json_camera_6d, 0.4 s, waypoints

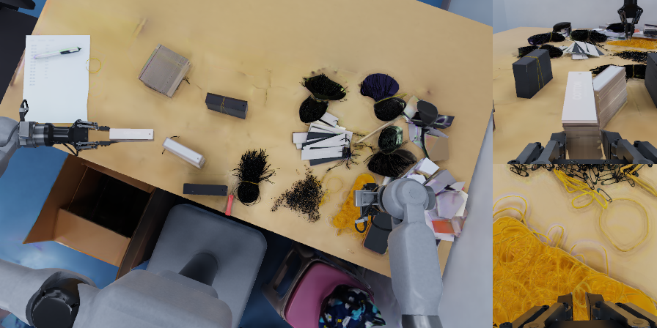R 352 112 1107, -4 11 99, -2 -99 11, 11. L -390 -83 1063, 96 1 28, 2 100 -9, 31. Camera 1137, 0 -10 -99
{"right": {"position": [0.352, 0.112, 1.107], "rotation": [-0.999, 0.011, -0.042, -0.016, -0.994, 0.110], "gripper": 0.011}, "left": {"position": [-0.390, -0.083, 1.063], "rotation": [0.282, -0.095, -0.955, 0.022, 0.995, -0.093], "gripper": 0.031}}

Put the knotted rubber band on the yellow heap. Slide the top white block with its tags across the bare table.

{"right": {"position": [0.353, 0.109, 1.108], "rotation": [-0.999, 0.014, -0.037, -0.018, -0.994, 0.104], "gripper": 0.026}, "left": {"position": [-0.467, -0.081, 1.111], "rotation": [0.266, -0.179, -0.947, 0.292, 0.952, -0.097], "gripper": 0.000}}
